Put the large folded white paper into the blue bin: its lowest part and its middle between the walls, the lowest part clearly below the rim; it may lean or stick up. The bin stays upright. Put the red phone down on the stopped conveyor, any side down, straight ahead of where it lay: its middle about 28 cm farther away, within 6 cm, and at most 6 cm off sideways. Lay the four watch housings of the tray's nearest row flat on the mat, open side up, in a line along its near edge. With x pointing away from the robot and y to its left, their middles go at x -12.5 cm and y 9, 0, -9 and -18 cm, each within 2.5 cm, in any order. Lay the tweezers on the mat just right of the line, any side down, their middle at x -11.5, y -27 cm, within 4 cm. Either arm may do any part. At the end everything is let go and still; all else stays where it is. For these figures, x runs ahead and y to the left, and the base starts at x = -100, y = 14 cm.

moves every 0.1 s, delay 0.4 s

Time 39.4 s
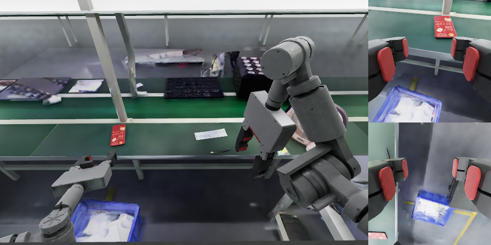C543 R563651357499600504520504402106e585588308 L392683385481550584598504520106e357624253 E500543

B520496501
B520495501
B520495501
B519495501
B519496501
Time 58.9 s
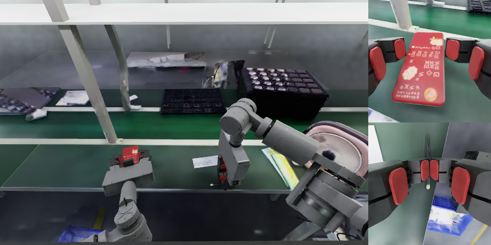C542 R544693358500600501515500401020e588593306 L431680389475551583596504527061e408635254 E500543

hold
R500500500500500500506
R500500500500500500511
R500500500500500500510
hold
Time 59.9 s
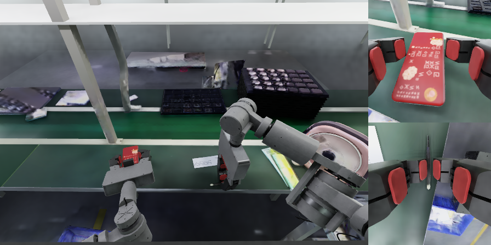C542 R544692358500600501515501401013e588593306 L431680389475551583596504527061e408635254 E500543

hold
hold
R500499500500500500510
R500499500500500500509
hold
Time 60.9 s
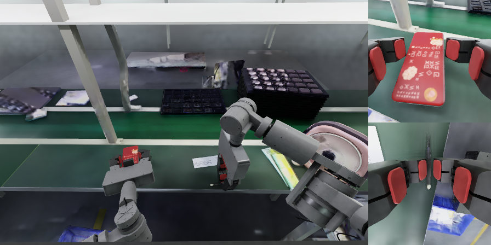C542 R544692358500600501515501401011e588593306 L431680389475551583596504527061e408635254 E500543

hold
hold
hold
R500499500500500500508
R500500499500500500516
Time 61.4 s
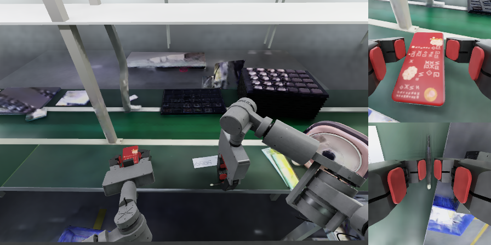C542 R544692358500600501515501401018e588593306 L431680389475551583596504527061e408635254 E500543

R500500500
hold
hold
R500499500500500500506
R500499500500500500512
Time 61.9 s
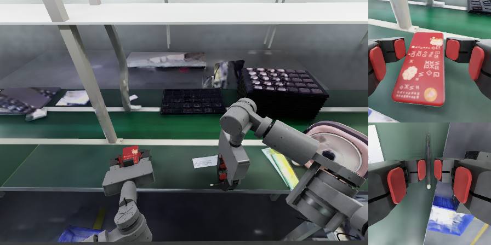C542 R544692358500600501515501401022e588593306 L431680389475551583596504527061e408635254 E500543

R500500500500500500507
hold
hold
R500499500500500500506
R500500500500500500516
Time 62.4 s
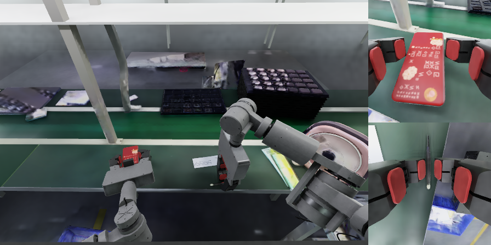C542 R544692358500600501515501401024e588593306 L431680389475551583596504527061e408635254 E500543

R500500500500500500506
hold
hold
hold
R500500500500500500509
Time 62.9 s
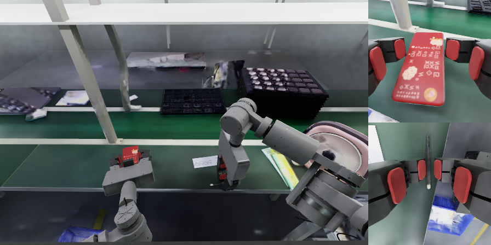C542 R544692358500600501515501401024e588593306 L431680389475551583596504527061e408635254 E500543

R500500500500500500509
hold
hold
R500499500500500500506
R500500500500500500521
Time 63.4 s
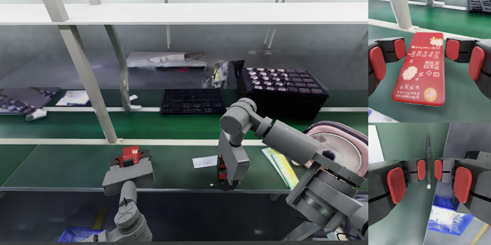C542 R544692358500600501515501401025e588593306 L431680389475551583596504527061e408635254 E500543

R500502501500500500520
R499503501
R499503500500500500511
R500502500
R500503500
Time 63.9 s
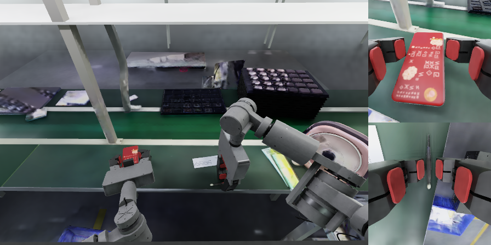C542 R545693358500600501514501401014e588593306 L431680389475551583596504527061e408635254 E500543

R500504500500500500509
R500503500500500500509
R500502500
R500502500500500500505
R500502500500500500511
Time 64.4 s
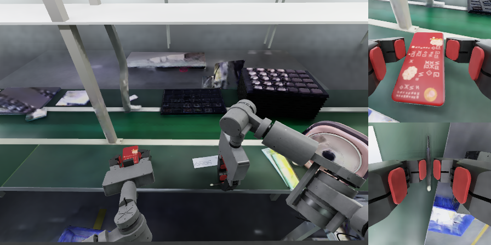C542 R545695358500600500514500401036e588594306 L431680389475551583596504527061e408635254 E500543

R500502500
R500503500
R500505499
R501503499
R500501500
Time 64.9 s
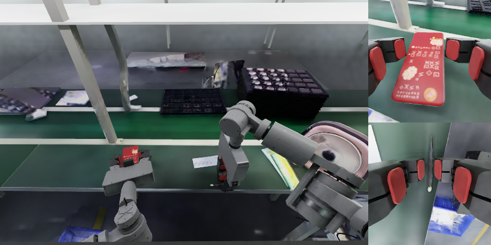C542 R545695359500600501514501401032e588594306 L431680389475551583596504527061e408635254 E500543

R500500500 B500500500
R500500500
R500496499
R501491499
R502490498
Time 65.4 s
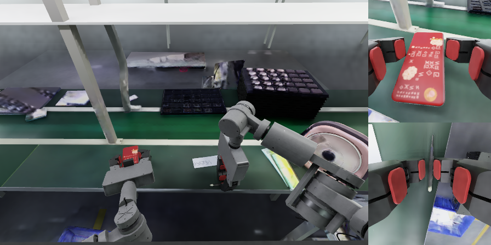C542 R544695359500600501515501401030e588594306 L431680389475551583596504527061e408635254 E500543

R501493499
R500498500500500500506
R500500500500500500512
hold
hold
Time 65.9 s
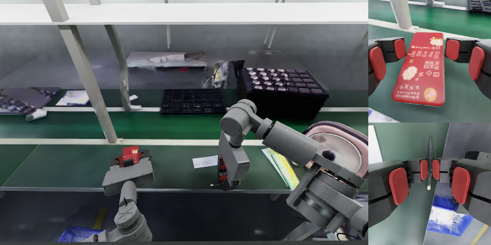C542 R545693358500600501515501401022e589594306 L431680389475551583596504527061e408635254 E500543

R500500500500500500512
hold
hold
R500500500500500500513
hold
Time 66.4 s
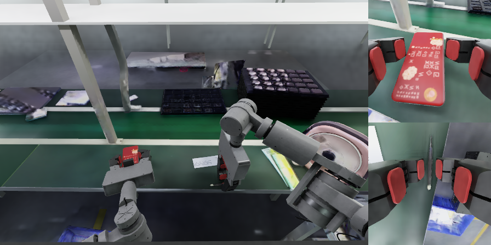C542 R545693358500600501515501401034e589594306 L431680389475551583596504527061e408635254 E500543

hold
R500500500500500500509
R500500500500500500510
hold
R500500500500500500505
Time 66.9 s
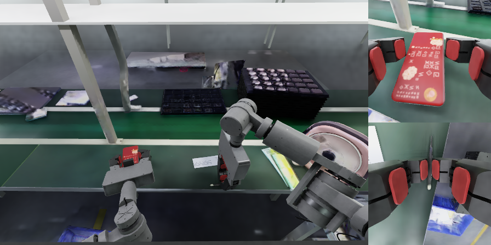C542 R545693358500600501515501401031e589593306 L431680389475551583596504527061e408635254 E500543

R500500500500500500512
hold
R500499500500500500505
R500499500500500500514
R500500500
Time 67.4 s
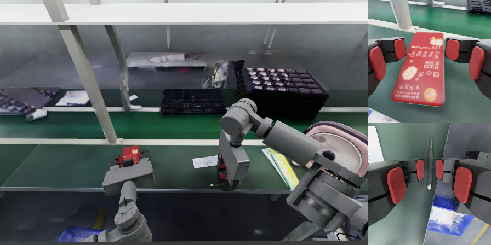C542 R545693358500600501515501401029e589593306 L431680389475551583596504527061e408635254 E500543

hold
R500500500500500500518
hold
hold
R500500500500500500513
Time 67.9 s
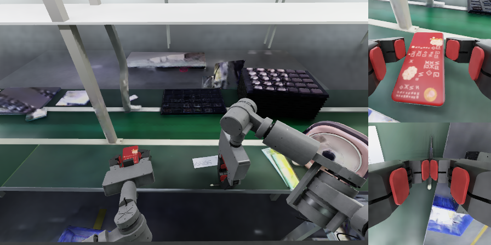C542 R545692358500600501515501401036e589593306 L431680389475551583596504527061e408635254 E500543

hold
hold
R500500500500500500510
R500500500500500500510
hold
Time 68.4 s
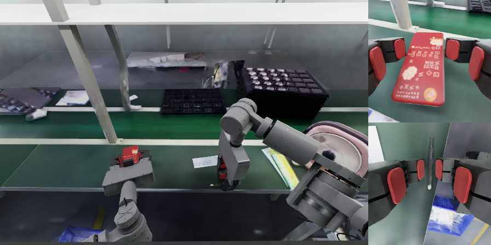C542 R545692358500600501515501401018e589593306 L431680389475551583596504527061e408635254 E500543

R500500500500500500506
R500500500500500500510
hold
R500499500500500500505
R500499500500500500509
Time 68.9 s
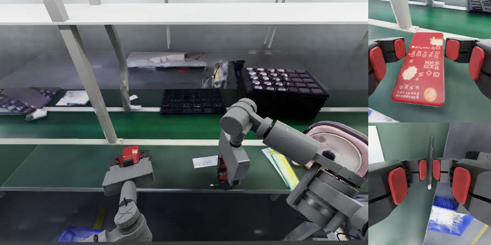C542 R544692358500600501515501401030e589593306 L431680389475551583596504527061e408635254 E500543

hold
R500500499500500500508
R500500500500500500511
hold
R500500500500500500505
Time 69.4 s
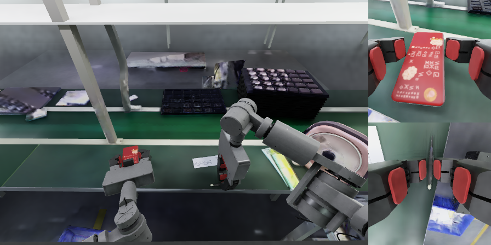C542 R544692358500600501515501401020e589593306 L431680389475551583596504527061e408635254 E500543

R500501499500500500512
R500502500500500500492
hold
R500501500500500500506
R500501500500500500513
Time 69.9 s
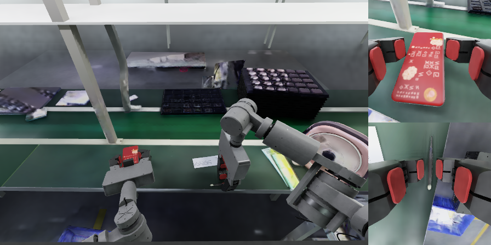C542 R545693358500600501515501401031e589594306 L431680389475551583596504527061e408635254 E500543

hold
hold
R500500500500500500510
R500500500500500500511
R500501500
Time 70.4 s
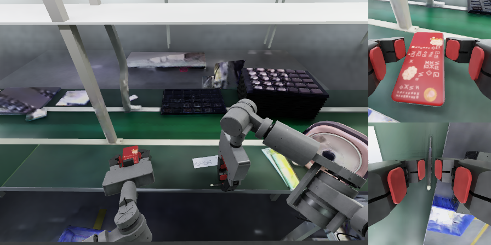C542 R545693358500600501514501401014e589594306 L431680389475551583596504527061e408635254 E500543

hold
R500500500500500500514
hold
hold
R500500500500500500505
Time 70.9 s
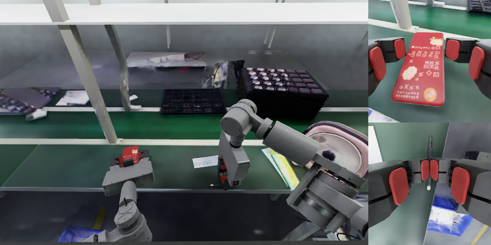C542 R545693358500600501514501401032e589594306 L431680389475551583596504527061e408635254 E500543

R500500500500500500510
R500500500500500500506
hold
R500500500500500500505
R500500500500500500511
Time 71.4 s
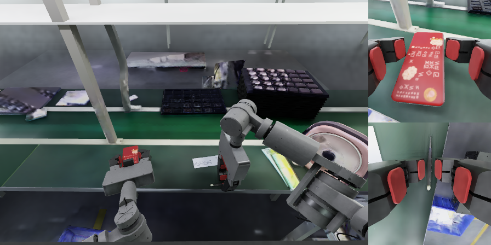C542 R545693358500600501514501401032e589594306 L431680389475551583596504527061e408635254 E500543

R500500500500500500507
hold
hold
R500500500500500500514
hold
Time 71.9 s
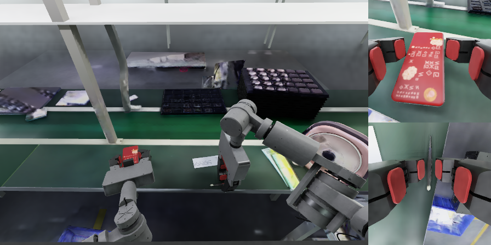C542 R545693358500600501514501401026e589594306 L431680389475551583596504527061e408635254 E500543

hold
hold
R500500500500500500519
hold
hold
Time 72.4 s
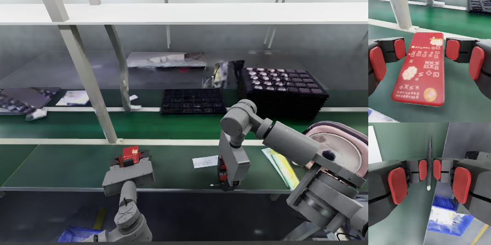C542 R545693358500600501514501401011e589594306 L431680389475551583596504527061e408635254 E500543

R500500500500500500506
R500500500500500500516
hold
hold
R500500500500500500508
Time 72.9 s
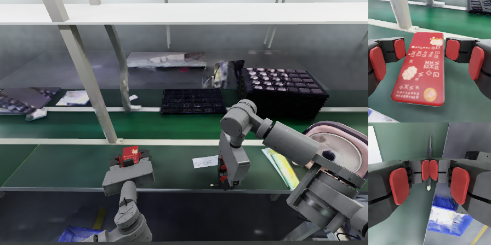C542 R545693358500600501514501401032e589594306 L431680389475551583596504527061e408635254 E500543

R500500500500500500510
hold
hold
R500499500500500500510
R500500500500500500507
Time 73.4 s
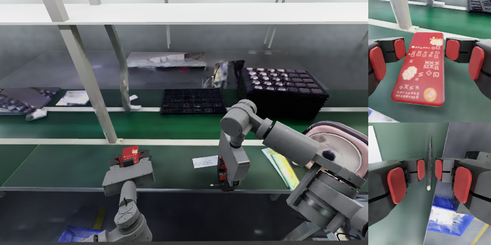C542 R545694358500600501514501401028e589594306 L431680389475551583596504527061e408635254 E500543

hold
hold
R500499500500500500511
R500500500500500500509
hold
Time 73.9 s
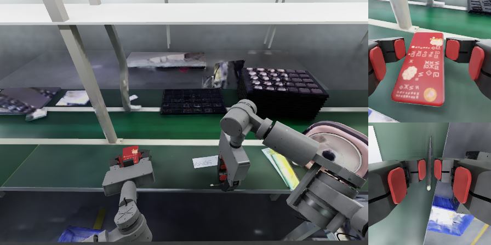C542 R545694358500600501514501401013e589594306 L431680389475551583596504527061e408635254 E500543

R500499500500500500505
R500499500500500500511
R500500499500500500506
hold
R500500500500500500505
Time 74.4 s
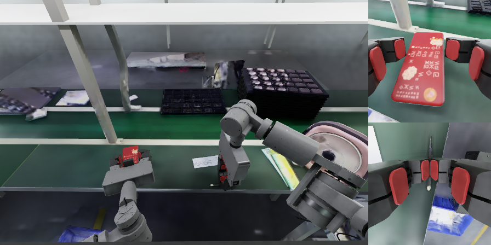C542 R545694358500600501514501401032e589594306 L431680389475551583596504527061e408635254 E500543

R500500500500500500513
hold
hold
R500500500500500500506
R500500500500500500510
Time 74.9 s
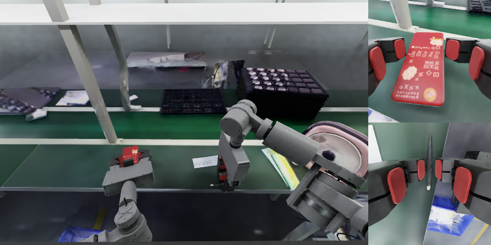C542 R545694358500600501515501401032e589594306 L431680389475551583596504527061e408635254 E500543

R500500500500500500507
hold
hold
R500500500500500500510
hold
